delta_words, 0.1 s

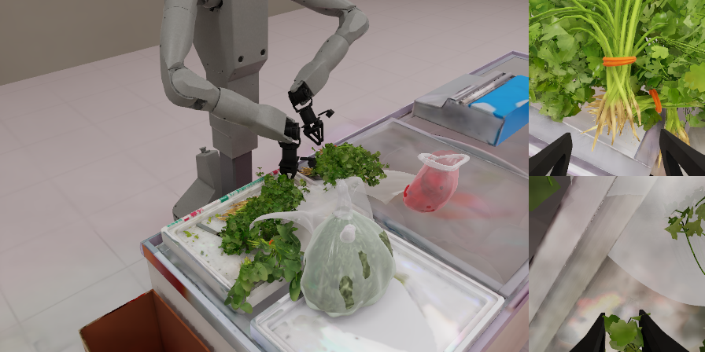R 97 1055 1503, 1 98 -18, -22 -17 -96, 27. L 233 980 1693, 44 80 -39, -31 -28 -91, 68. Base. Camera 1082, 0 56 83, 100 0 0

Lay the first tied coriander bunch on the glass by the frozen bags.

R left 7 up 13 away 12 cw 4 close 2 L right 0 open 1 B500500500
